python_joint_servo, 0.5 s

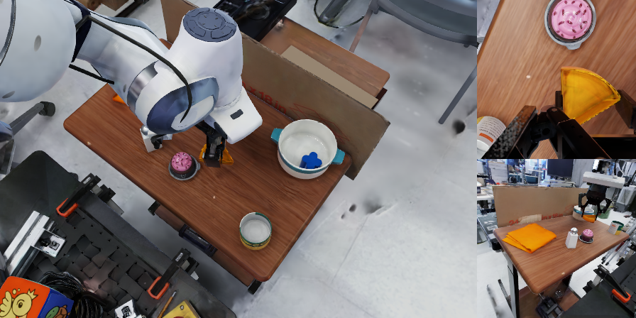R joints 7 24 -11 -124 8 146 47, 562 -36 81, -1 1 -100, 83 55 0, 58. Camera 300 -309 792, 34 28 -90, 65 -76 0
arm.servo_j([0.125, 0.416, -0.188, -2.163, 0.143, 2.552, 0.813])
arm.gripper.move(0.058)

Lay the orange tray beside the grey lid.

arm.servo_j([0.051, 0.436, -0.178, -2.314, 0.180, 2.730, 0.696])
arm.gripper.move(0.018)
